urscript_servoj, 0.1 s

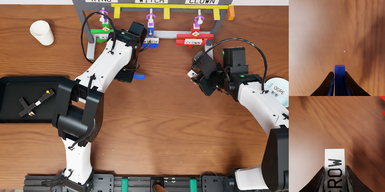R joints 7 92 54 -20 -24 -33, 369 -140 96, 42 46 -78, 73 -68 -1, 22. L joints -23 119 95 -65 -8 -100, 383 122 82, 8 13 -99, 97 -22 5, 11. Camera 10 43 892, 34 1 -94, 1 -100 0
servoj([0.1281, 1.6101, 0.9408, -0.3556, -0.4262, -0.5789]) # right
rq_move(194) # right
servoj([-0.3961, 2.0786, 1.6569, -1.1397, -0.1322, -1.7378]) # left
rq_move(223) # left

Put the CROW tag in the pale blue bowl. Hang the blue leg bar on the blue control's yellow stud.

servoj([-0.0105, 1.5637, 0.9252, -0.4523, -0.5240, -0.7350]) # right
rq_move(241) # right
servoj([-0.3946, 2.1014, 1.6587, -1.1396, -0.1153, -1.7446]) # left
rq_move(255) # left
